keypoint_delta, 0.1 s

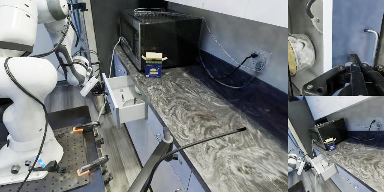R -255 662 1054, 66 72 24, -67 70 -25, 1. Camera 582, 0 54 84, 100 0 0

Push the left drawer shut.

R555510525498501498504495499
